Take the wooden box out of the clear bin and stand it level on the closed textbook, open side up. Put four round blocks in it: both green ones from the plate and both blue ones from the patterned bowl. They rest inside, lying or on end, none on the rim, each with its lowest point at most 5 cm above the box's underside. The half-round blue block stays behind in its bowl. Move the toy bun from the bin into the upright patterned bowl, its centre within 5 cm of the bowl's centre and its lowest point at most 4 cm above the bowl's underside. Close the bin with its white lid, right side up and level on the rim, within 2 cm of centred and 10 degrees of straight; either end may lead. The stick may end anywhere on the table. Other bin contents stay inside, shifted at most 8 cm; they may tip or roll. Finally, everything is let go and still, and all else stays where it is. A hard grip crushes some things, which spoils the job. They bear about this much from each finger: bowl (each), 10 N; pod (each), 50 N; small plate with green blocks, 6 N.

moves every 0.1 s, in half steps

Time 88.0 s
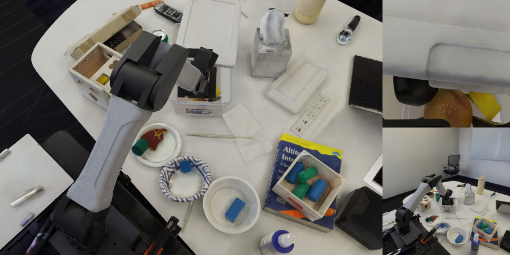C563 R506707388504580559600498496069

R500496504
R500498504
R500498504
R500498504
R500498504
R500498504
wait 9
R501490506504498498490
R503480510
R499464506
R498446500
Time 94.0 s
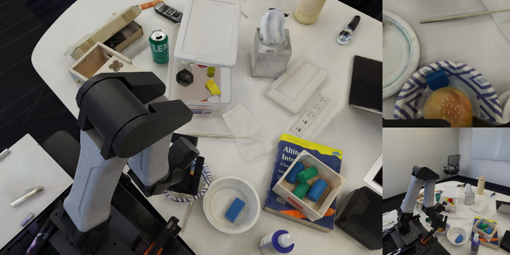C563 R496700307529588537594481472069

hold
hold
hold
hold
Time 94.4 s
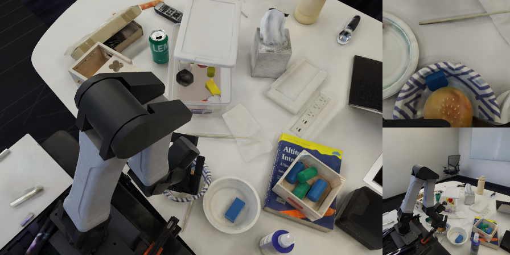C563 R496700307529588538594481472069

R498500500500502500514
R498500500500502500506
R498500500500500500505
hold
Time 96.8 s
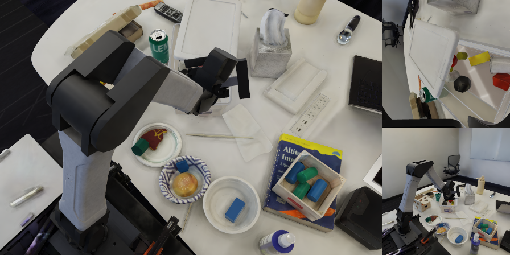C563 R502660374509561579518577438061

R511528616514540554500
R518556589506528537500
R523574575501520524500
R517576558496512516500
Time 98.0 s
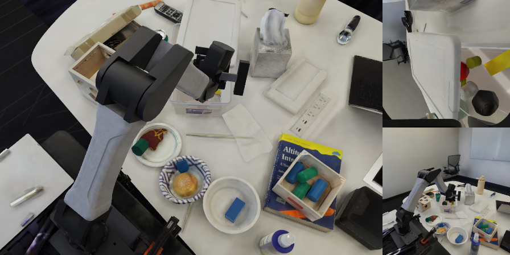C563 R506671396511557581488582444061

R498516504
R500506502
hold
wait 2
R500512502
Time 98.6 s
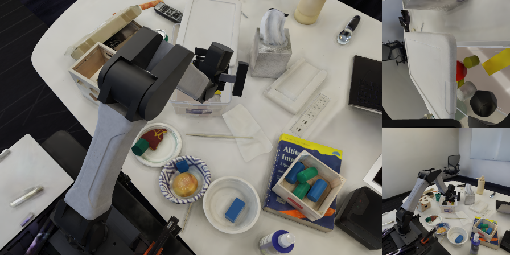C563 R506673397511558581488581443061

R498526504
R499530508502502500500
R497532510
R496524514
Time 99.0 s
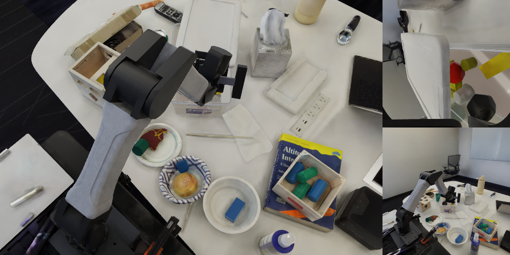C563 R506677398511558581487582444061

R500512518
R500504514
R501502506
hold
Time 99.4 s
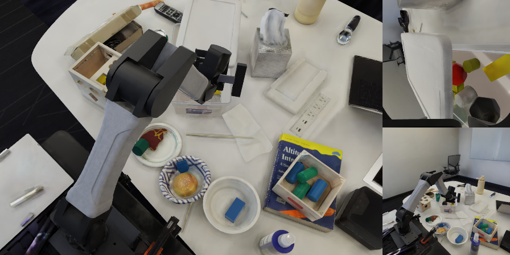C563 R506677400512557581488582445061

R498506498
R498506498
R498504498
R498504498
R498504498
hold
R498504498
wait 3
R501500506500498502500
R506500515498496502500
R506500515
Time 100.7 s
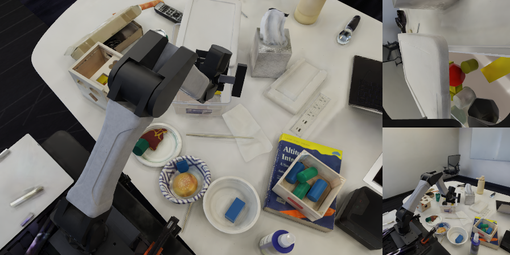C563 R506679401511558581487581443061

R503494510
R500494504
R498496502
R498496502
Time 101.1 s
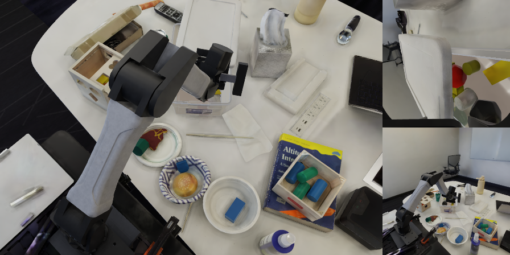C563 R507679402511558581487581443061

R498496502
R498496502
R498496502
hold
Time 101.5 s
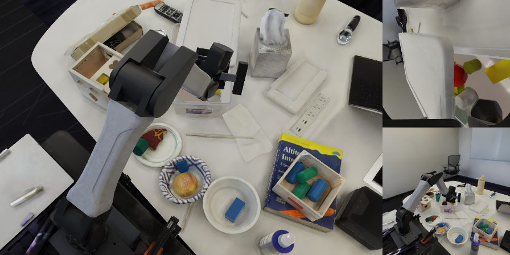C563 R507678402510558581487581443061

hold
hold
R500500500500498500460
R502498500500500500460
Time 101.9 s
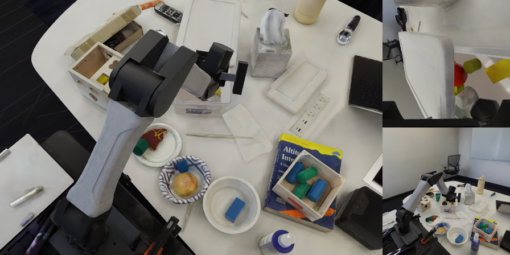C563 R506678402509558581487581443035

R500498500502500500461
R500500500500500500483
R500504498500500500492
R500504498500500500492
R500504498500500500492
R499488490
R500474482
R495474457500496500490
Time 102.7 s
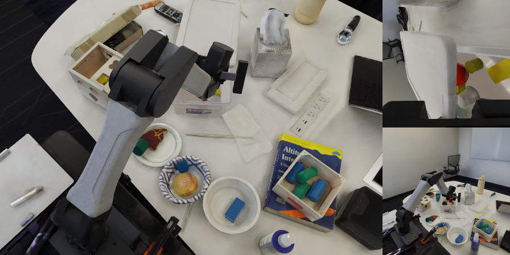C563 R506678402509557581488582444015

R492472433500492500490
R492472414500490500490
R494474411500490500490
R493472409500488498490
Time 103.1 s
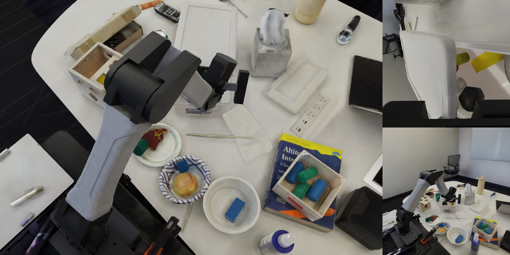C563 R505676391505558581490581442015

R488472410502486498490
R486472412502488498490
R486474414502488498490
R489474422502494496490
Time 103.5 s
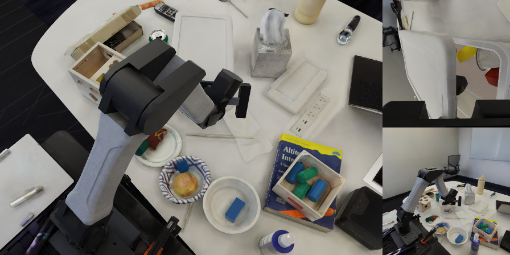C563 R503675378499559581493581441015

R492476429
R495484439
R498492447502504498490
R500502462
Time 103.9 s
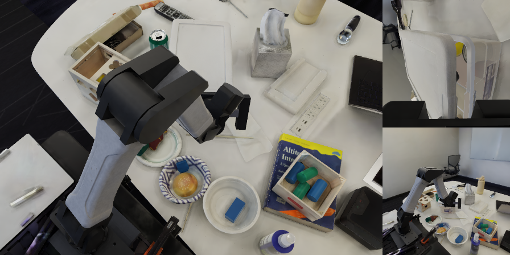C563 R502675368499558582495581442015

R501508472
R502504482
R502502484
R502502484
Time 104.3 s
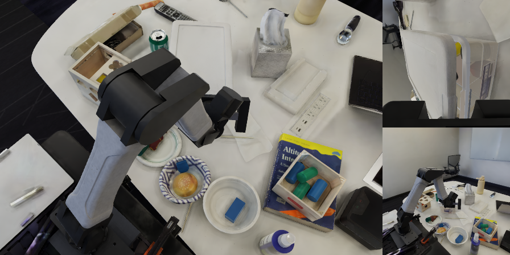C563 R502676367499557582495582443015

R502502484
R502502484
R502502484
R503500488
R503498494
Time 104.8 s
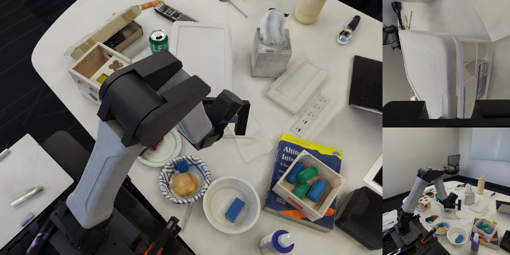C563 R501676365499557582494582443015

R502496498
R502496498
R504496500
R504494500
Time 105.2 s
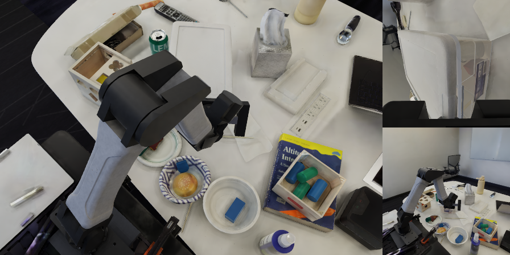C563 R501677364499558582494582443015

R504494502
R504496502
R504496502
R504496502
R504496502
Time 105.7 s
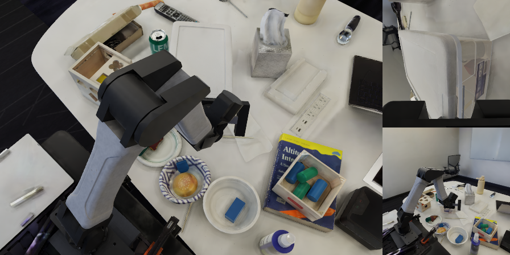C563 R501676364500557582494582443015

hold
hold
hold
R500496498502500498514
R500492496502498498508
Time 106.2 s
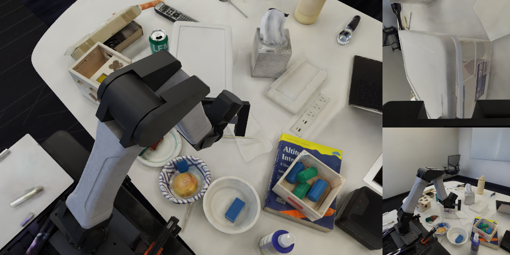C563 R502676364501558581493581442022

R502488486502498498506
R500480480504496496495
R498468468507494495531
R491464455507492495528
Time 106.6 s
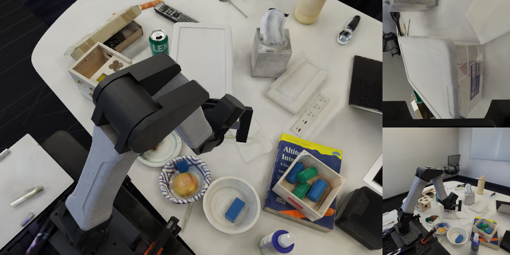C563 R503674360504559580490580441043

R485426454506490497515
R481390459507488495500
R486388478509486491500
R495406491514486487500
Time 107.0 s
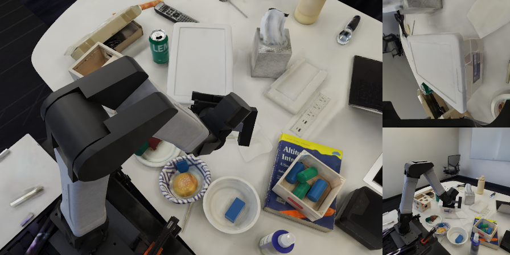C563 R502660352504560580488579440049

R494456497509486493500
R494484501507488495500
R495490507507488495500
R497488508509488493500
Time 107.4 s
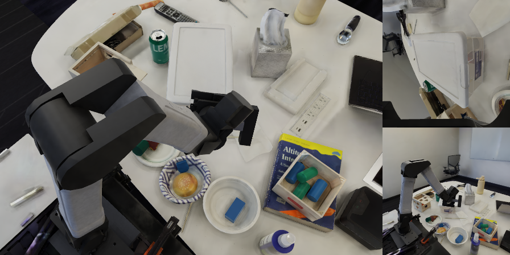C563 R502658351503561580488579440049

R497488508509488493500
R495488507509488495500
R497490508507490495500
R501490508505494495500
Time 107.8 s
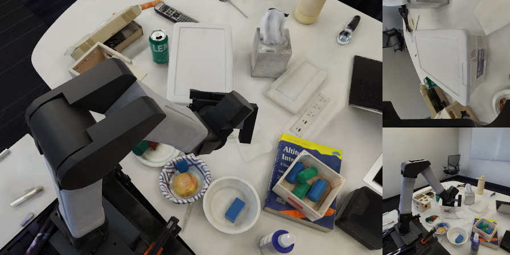C563 R501657351500559581492581442049

R503494506504496496500
R504498504
hold
hold
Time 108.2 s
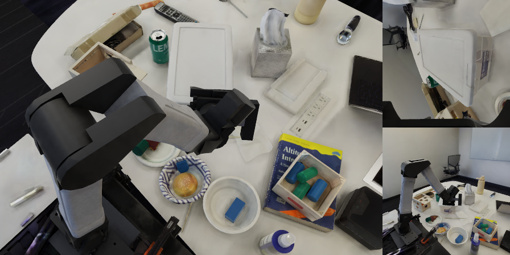C563 R501655352500557582494582443049

R500506500
R500506500
R500506500
R500506498
R500506500
R500504500
hold
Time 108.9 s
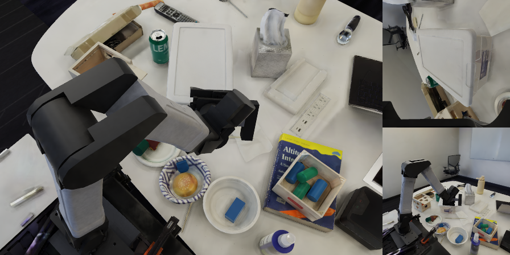C563 R501656352500557582494582443049

hold
hold
hold
hold
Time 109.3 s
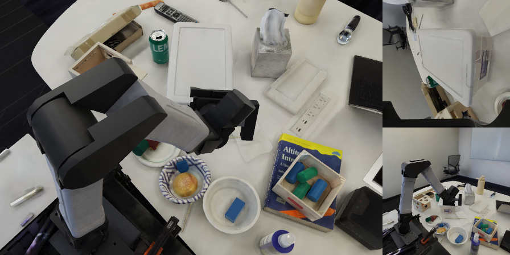C563 R501656352500557582494582443049

hold
hold
hold
hold
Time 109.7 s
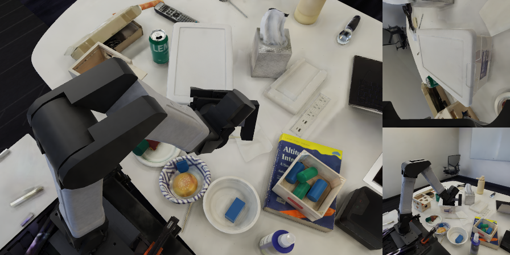C563 R501656352500557582494582443049

hold
hold
hold
hold
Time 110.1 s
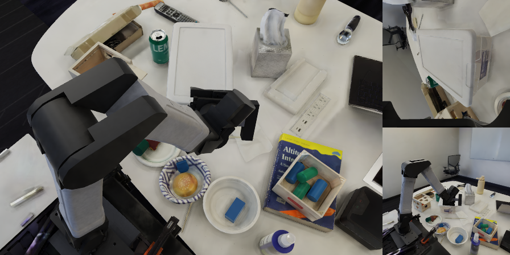C563 R501656352500557582494582443049

done
